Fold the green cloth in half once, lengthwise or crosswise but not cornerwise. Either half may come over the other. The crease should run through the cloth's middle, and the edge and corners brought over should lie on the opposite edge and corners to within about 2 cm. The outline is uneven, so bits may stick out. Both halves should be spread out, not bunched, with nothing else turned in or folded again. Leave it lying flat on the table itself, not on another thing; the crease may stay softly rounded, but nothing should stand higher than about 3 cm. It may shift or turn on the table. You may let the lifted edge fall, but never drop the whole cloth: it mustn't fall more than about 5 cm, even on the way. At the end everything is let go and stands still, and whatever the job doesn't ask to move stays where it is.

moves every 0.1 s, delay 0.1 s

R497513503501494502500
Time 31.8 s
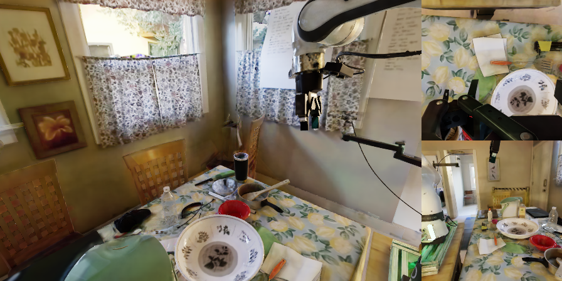C521 R572560399504596471431481430088e636489320

R494525506502488504500
R489548511504478507488
R485565514505471509488
R483580517506465510482
R483589518507461511491
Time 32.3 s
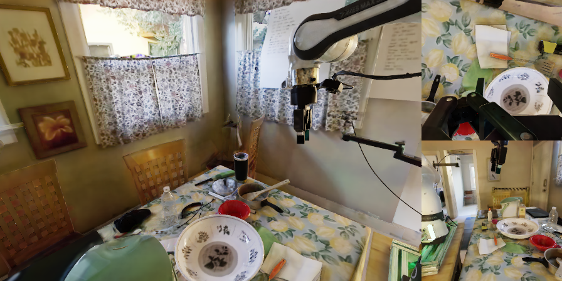C521 R568576403501597476453479414075e634488323

R483592519508460511484
R484593519508460511492
R484592519508461511485
R482592518507462511491
R481592518506464511484
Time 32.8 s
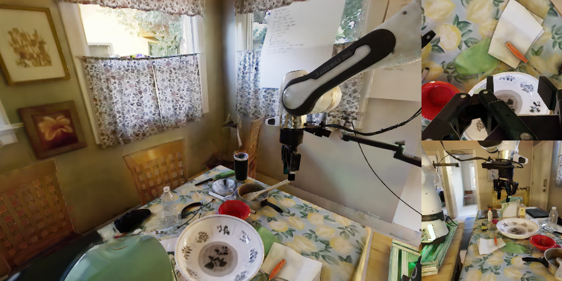C521 R561611409496599486503486401049e623489334

R482593519506465511491
R484592519506468509490
R486591520506470508500
R487584519506474506500
R486577519505477505500
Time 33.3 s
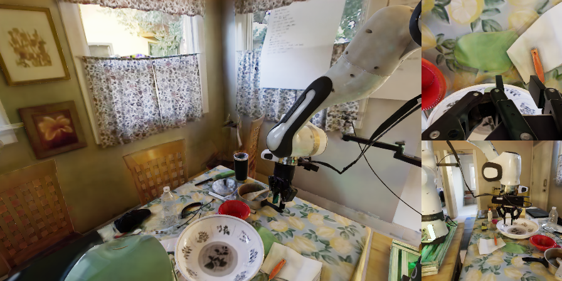C521 R556644413487599489542495409036e602495350

R487563518504482504500
R489553517503487504500
R491539516502491503500
R492529514502494503500
R493516512502496503500
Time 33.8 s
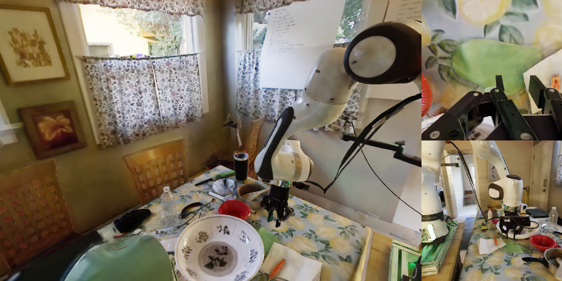C521 R554664415487599489557498418036e588505362

R493508509501498503500
R494502508
R495500507
R495499506
R496500505
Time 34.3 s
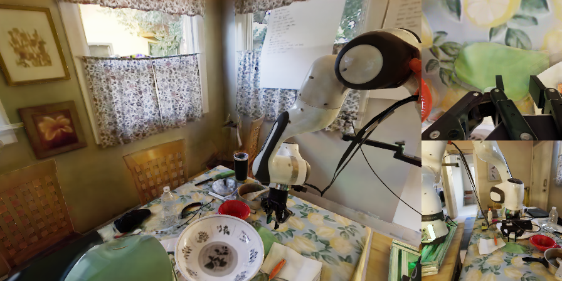C521 R553666416486598489558499418036e586508365

R497500504
R498501503
R499501502
hold
hold
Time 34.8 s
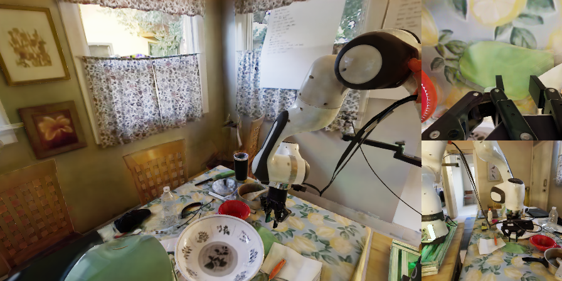C521 R553666418484598490558501419036e587508366

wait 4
R500502500501499499500
R499505500502499498500
R499508500503498497500
R498511499503497496500
R498511499503497496500
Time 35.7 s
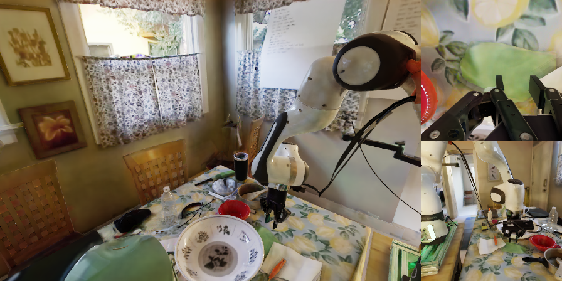C521 R552667418486599491559502419036e585509366

R498511500503497495500
R498510501503497495500
R499510501503497495500
R499510502503498495500
R500509502503499495500
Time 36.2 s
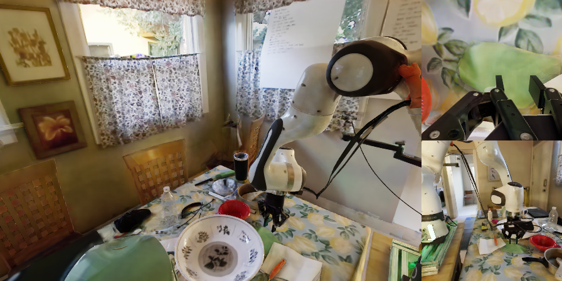C521 R551671417489599494563502422036e582511366

R500509502503499494500
R501509503503499494500
R500510503504499494500
R500510503504499494500
R501509503503499495500
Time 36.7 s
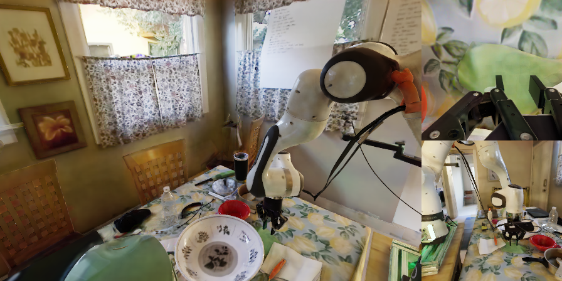C521 R550674417493600497565502424036e578514366

R500509503503499495500
R501509503504499495500
R500509504504499494500
R500510503504498494500
R499509503504498494500
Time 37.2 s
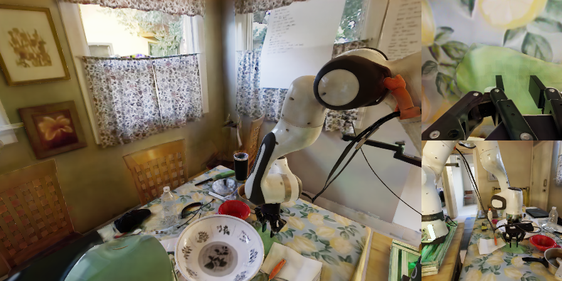C521 R550678417497600500567502426036e574517366

R500509503503499496500
R501509503502500497500
R502507504502501497500
R502507504
R501508503
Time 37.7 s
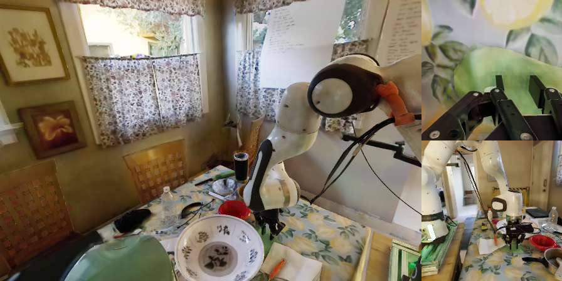C521 R550681417500600501568501427036e571520365

R500507502
R500508502
R499508501
R499508501
R499511501
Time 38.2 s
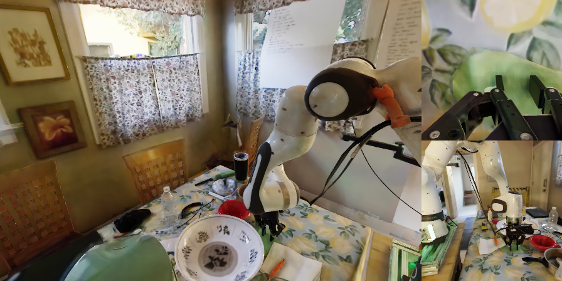C521 R550683418500600502568501427036e571521366

R499514501
R500500500500500500500
hold
R500499500
hold
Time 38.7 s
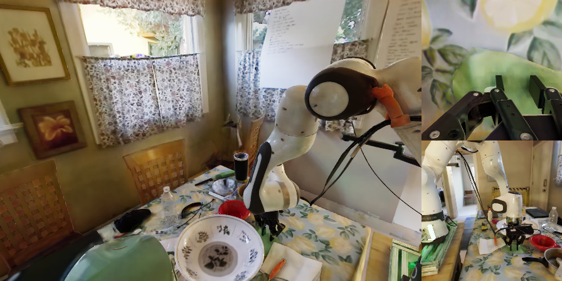C521 R550683418500600502568502427036e571521367

R504502503
R508504507
R518504517
R528504527
R536504534
R539504537
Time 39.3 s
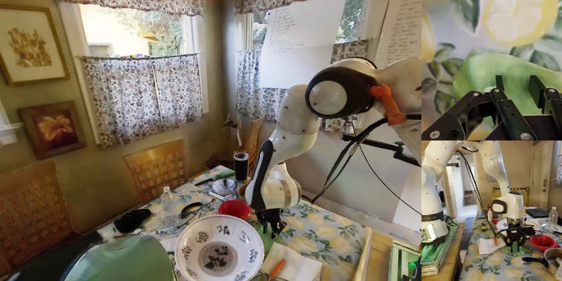C521 R555682423499600503567502426036e574521370

R528505526
R521505519
R515504513
R509490507498498499500
R506475503498497499500
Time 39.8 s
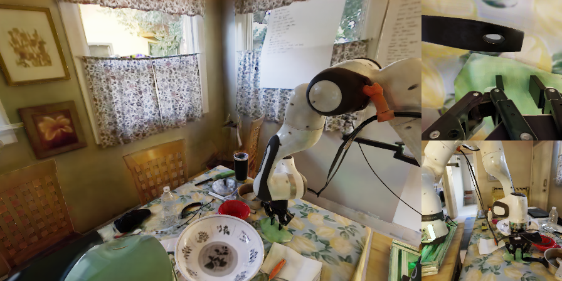C521 R563682432499600504567503426036e579522375

R508470493498497499500
R510466483498497499500e511469476
R517471468497497499500
R521478459497497499500
R523484458497497499500
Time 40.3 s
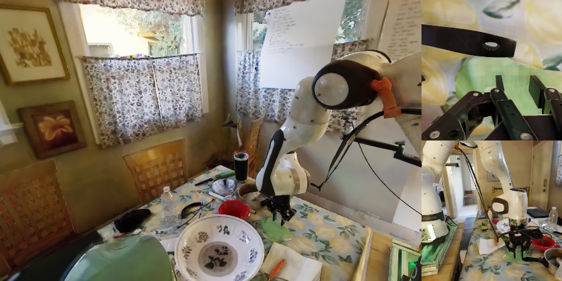C521 R567677430500600504569503428036e581517373

R519487466
R515490472
R512492477
R511493480500498501500
R510493483
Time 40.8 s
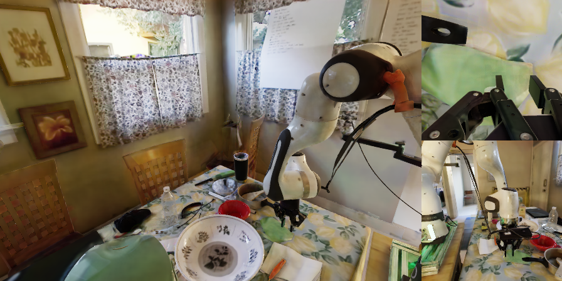C521 R573677421501600502571501429036e583514371

R509493485
R508492486
R507492486
R507492486
R506491489
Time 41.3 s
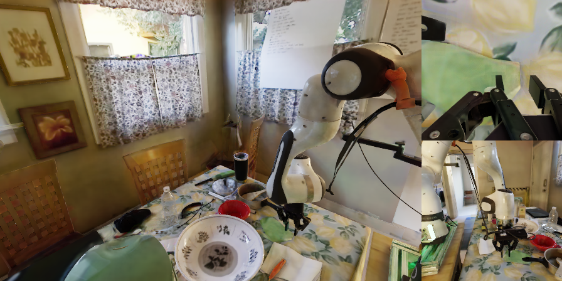C521 R575678418501600502571501430036e585514372

R504491491
R503490494
R502490494
R502490495
R502490495
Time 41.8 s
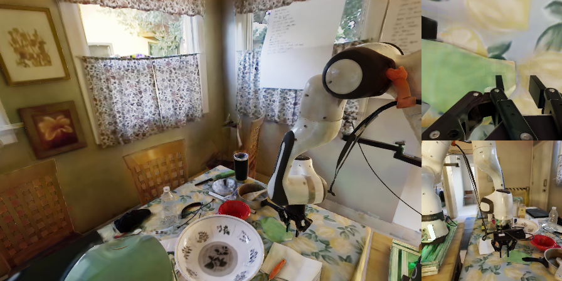C521 R576678417501600502571501430036e586513372

R502491495
R501493496
R501496498
hold
hold
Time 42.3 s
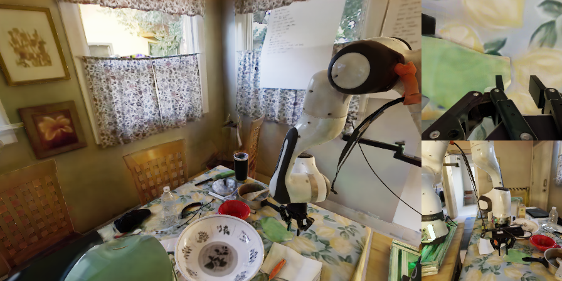C521 R576675416500600502571502430036e587511370

R500502500
R500502501
R500502501
R500502501
R500502501
R500502501
R500502501
R500502501
R500502501
R500502501
R500502501
R499502501
R499502501
R499501501
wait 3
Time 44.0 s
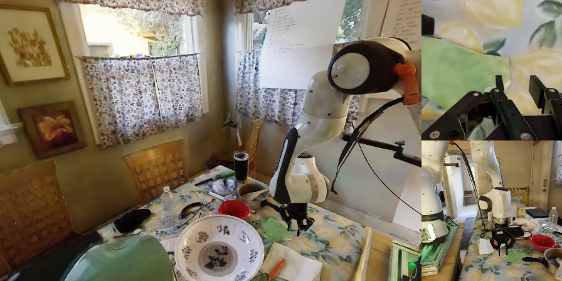C521 R576675416500600502571501430036e587512371

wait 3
R502507505500496500500
R504514510500493500500
R504519510500494500500
R504521508500496500500
R502519506
R500516504
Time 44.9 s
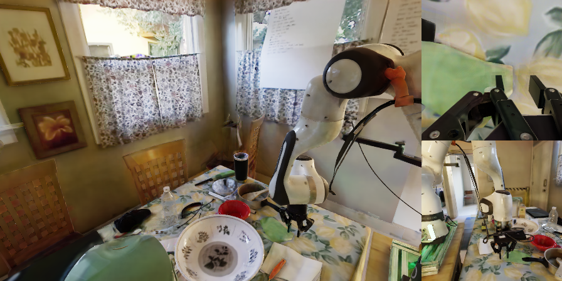C521 R578680418500600501575501433036e587515375

R498512503
R498510503
R499506503
R499505502
R499505502501499500463
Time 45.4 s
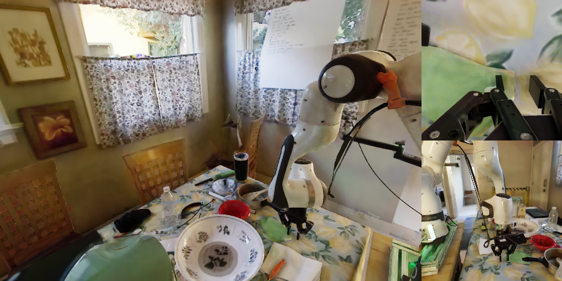C521 R577683418500600501575501434036e586517377

R499505502501499500463
R500505501500499500467
R502505499500499500477
R503506498499499500486
R503506497500500500491
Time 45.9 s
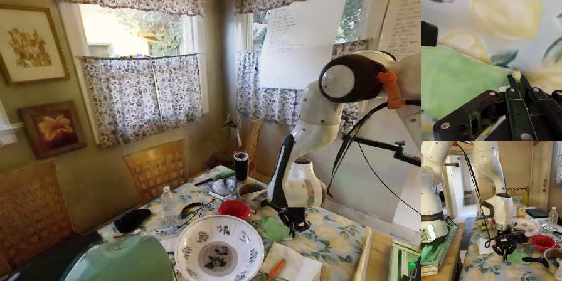C521 R576682419500600502575502434009e587517377

R503505497500500500491
R503505498500500499491
R503505497
R503505497
R503505497
R503505497
R502496498
R501487499
R499480501
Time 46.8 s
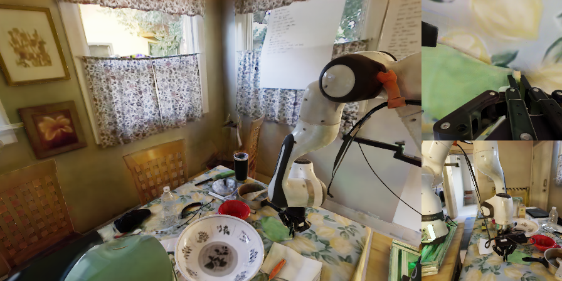C521 R576682419499600502575502434009e587517377

R497474502
R492470503
R488467503498502501491
R490473501498503501491
R493480498498503501491
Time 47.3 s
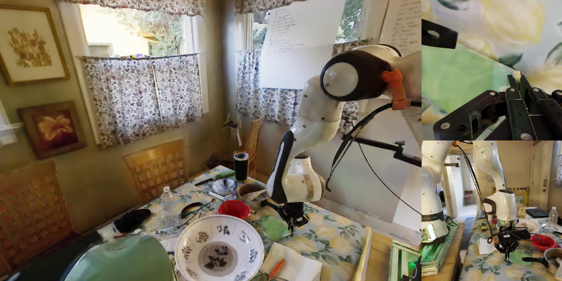C521 R575676423501600503576502435009e585514373

R497486495498503501491
R499490494498502501491
R500491494
R499491494
R500491494
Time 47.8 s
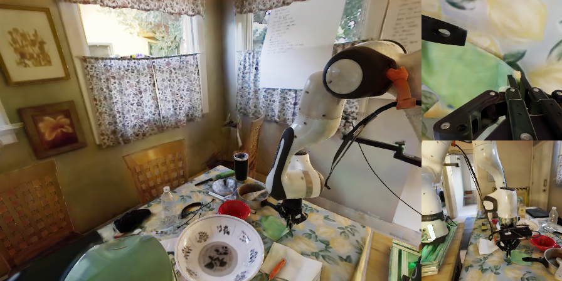C521 R574675423500600503576502434009e585513371

R500492495
R500494496
R500497497
hold
hold
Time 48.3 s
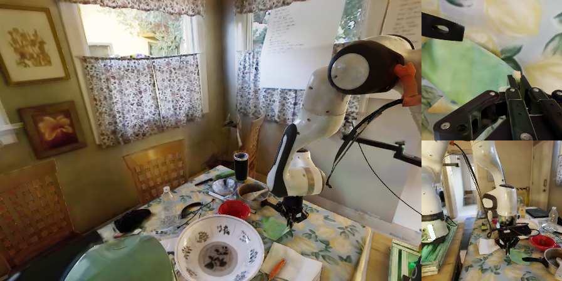C521 R574672421499600502575502433009e587510369

R500502500
R500502501
R500502502
R500502502
R500502502
R500502502
R500502502
R500502502
R500502502
R500502502
R500502502
R500502502
R500502502
R500501502
R500501502
hold
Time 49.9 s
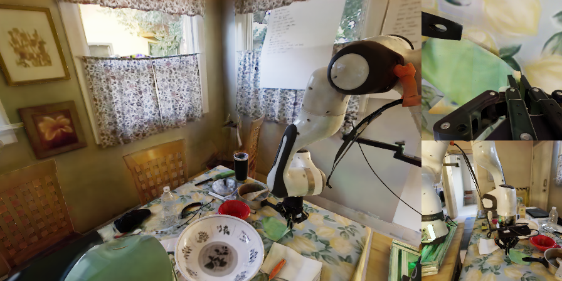C521 R574673421500600502575501434009e586511369

hold
hold
hold
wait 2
R495490506500501499491
R490480512
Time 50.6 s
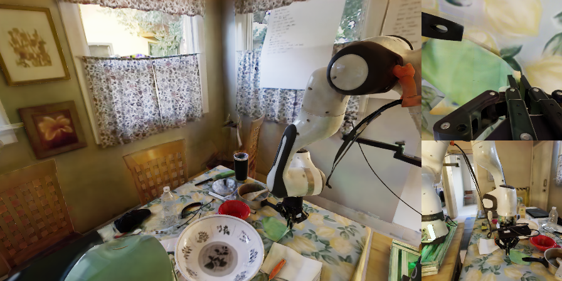C521 R574673422500600502575501434009e586511369

R481473517500503499491
R474469517499503501491
R469472518498504501491
R469477519497504501491
R470487520497504501491
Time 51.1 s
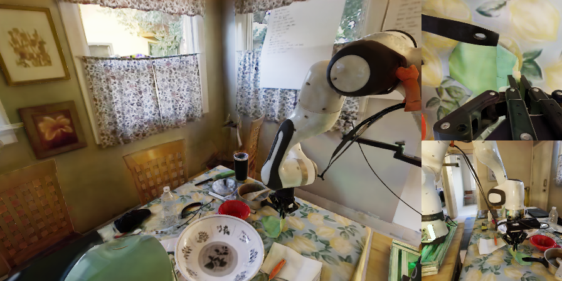C521 R566665431501600505573502432009e583510365

R471497521497504501491
R474510520497504500491
R477520520497504499491
R480527517497504499491
R481531514497503499491
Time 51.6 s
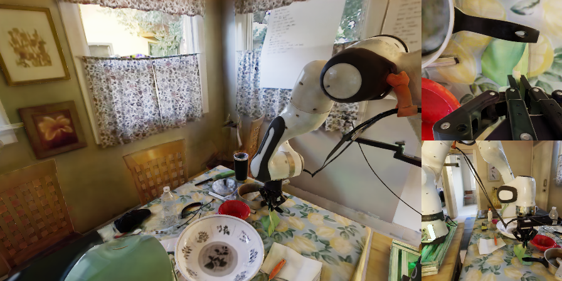C521 R558665439500600505571503429009e580513366

R483531510497503500491
R484529507497503501491
R488520504497503501514
R491512502497503502512
R492505500497503502512e504504508
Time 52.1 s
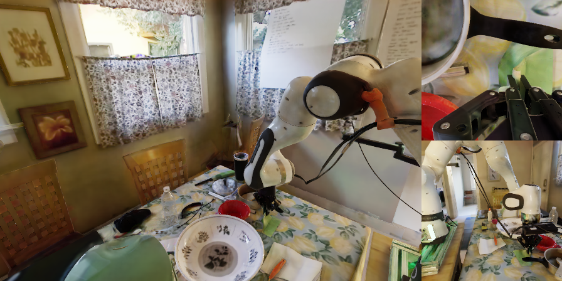C521 R554674443503600505570501429018e574522371

R493502498497503503500
R495501496497502502500
R497501496497502502500
R498500496
R498499497
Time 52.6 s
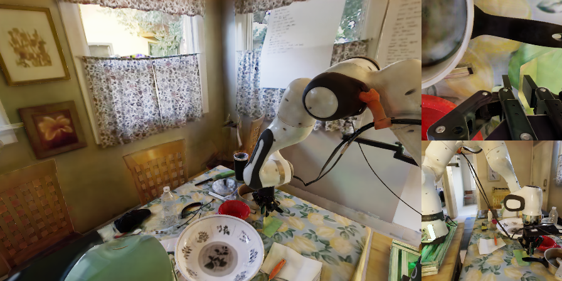C521 R553675444501600503569502428021e575523372

R498498498
R499498499
R499498499
R500490499
R500481499
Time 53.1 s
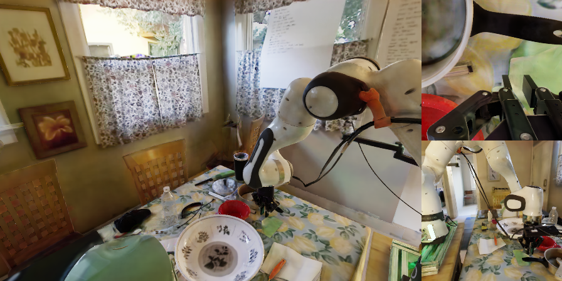C521 R552675443501600502568501427021e576522373

R501465493500500500514
R503452487500500500514
R506443472500500499540
R508439457500500499532
R508445449500500500540
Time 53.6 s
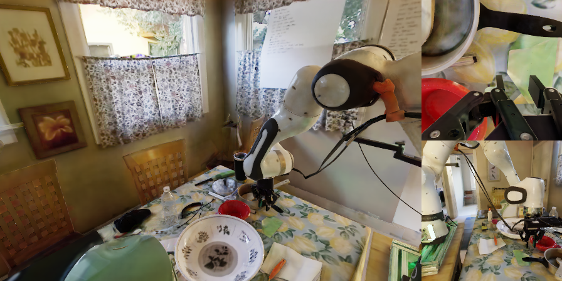C521 R551662441501600502568501427043e580514367

R509453447500500500540
R510469459500500501536
R510483472500500500526
R509492484500500500517
R508497492501500500508
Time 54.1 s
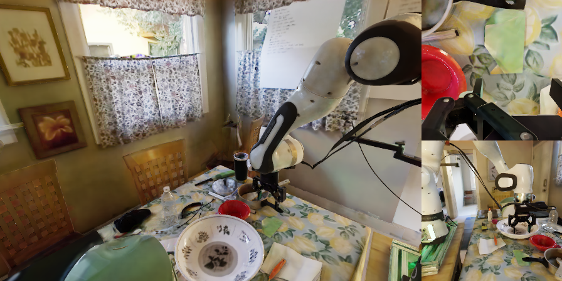C521 R552650430501600502569501427084e586503357

R506499495
R504499496
R502498497
R500497498
R499498500
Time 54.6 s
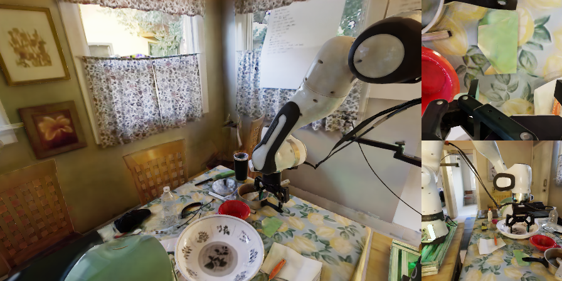C521 R554650428501600501569500427088e587502355

hold
hold
hold
hold
hold
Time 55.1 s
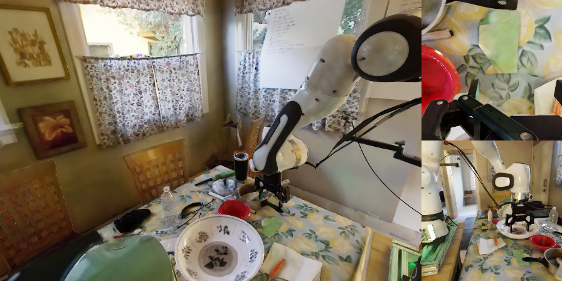C521 R554650428501600503569501427088e588501355

hold
hold
hold
hold
hold
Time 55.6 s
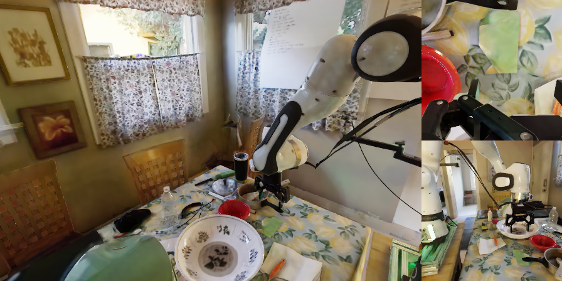C521 R554650428501600503569501427088e588501355

hold
hold
hold
hold
hold
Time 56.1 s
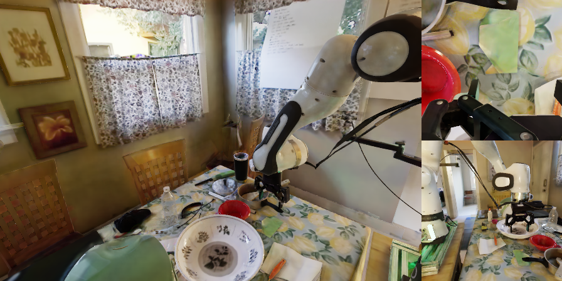C521 R554650428500600503568502427088e588501355

done
